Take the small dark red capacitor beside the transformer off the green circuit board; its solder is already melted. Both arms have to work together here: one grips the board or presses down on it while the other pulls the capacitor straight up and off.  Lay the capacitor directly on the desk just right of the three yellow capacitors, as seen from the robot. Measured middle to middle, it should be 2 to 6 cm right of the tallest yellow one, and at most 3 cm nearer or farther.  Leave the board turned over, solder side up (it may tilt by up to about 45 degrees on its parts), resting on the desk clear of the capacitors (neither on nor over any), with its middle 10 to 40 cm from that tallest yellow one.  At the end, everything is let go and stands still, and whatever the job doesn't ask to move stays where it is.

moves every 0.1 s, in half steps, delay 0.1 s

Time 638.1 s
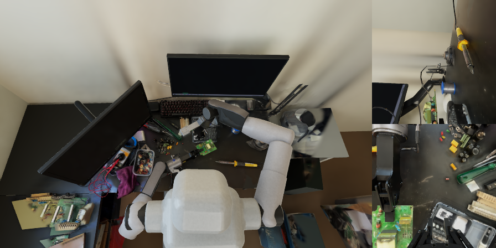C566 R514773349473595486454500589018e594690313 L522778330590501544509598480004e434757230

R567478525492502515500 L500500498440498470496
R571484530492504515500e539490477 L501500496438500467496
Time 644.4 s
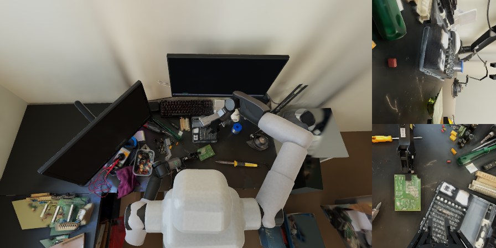C566 R529769355462590481456500590018e600678309 L515793327583538541534407517020e438757223

L451494477
L449490477e451474477
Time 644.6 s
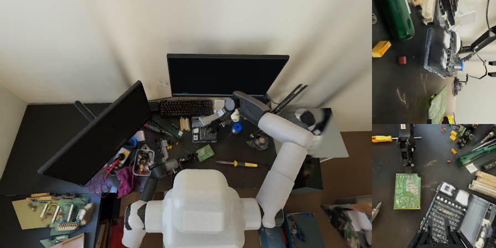C566 R529769355462590481456500590018e600678309 L510792325583538541534407517020e435755221

L451472477e447470477
L451460475
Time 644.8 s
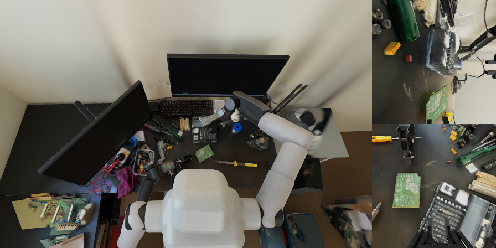C566 R529769355462590481456500590018e600678309 L504789322583537541533407517020e429752218

L458444480
L464436483
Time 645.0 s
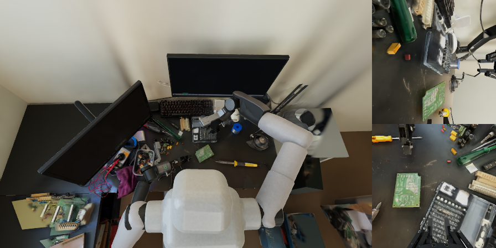C566 R529769355462590481456500590018e600678309 L501785320583538541533407517020e427750216

L479458491e469480492
L490486497e480488499
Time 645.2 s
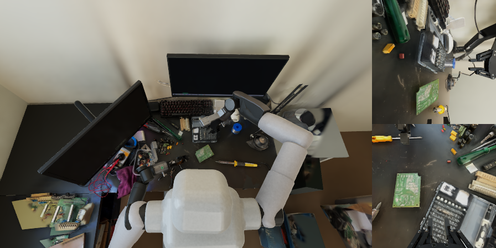C566 R529769355462590481456500590018e600678309 L499779319583538541534407517020e424748215

hold
hold
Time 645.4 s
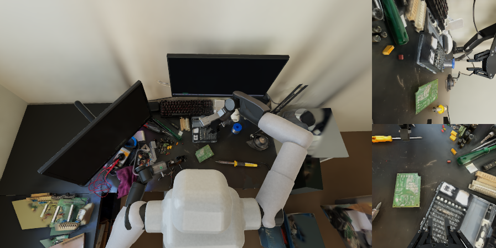C566 R529769355462590481456500590018e600678309 L498779319583538541534408517020e423747215

hold
hold
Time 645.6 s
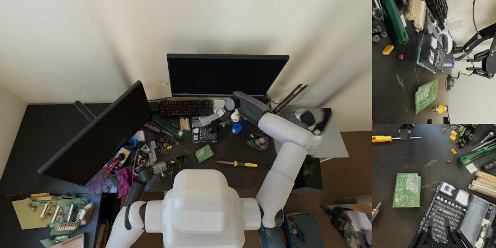C566 R529769355462590481456500590018e600678309 L498779319583538541534408517020e423747215

hold
hold
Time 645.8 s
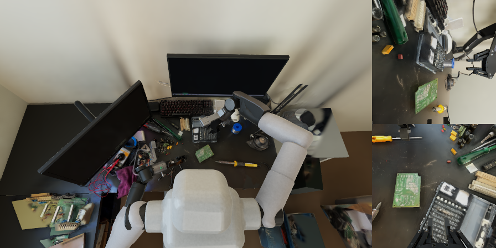C566 R529769355462590481456500590018e600678309 L498779319583538541534407517020e423747215

hold
hold
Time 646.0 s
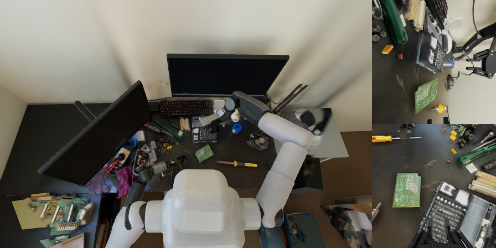C566 R529769355462590481456500590018e600678309 L498779319583538541534407517020e423747215

hold
hold
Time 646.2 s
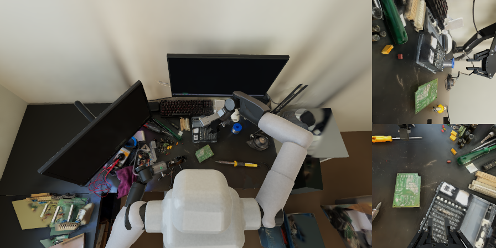C566 R529769355462590481456500590018e600678309 L498779319583538541534408517020e423747215

hold
hold
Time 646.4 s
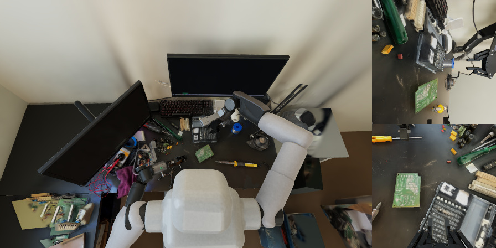C566 R529769355462590481456500590018e600678309 L498779319583538541534408517020e423747215

hold
hold
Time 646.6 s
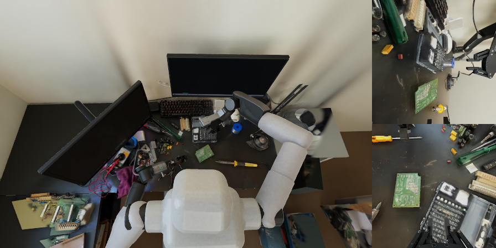C566 R529769355462590481456500590018e600678309 L498779319583538541534408517020e423747215

done
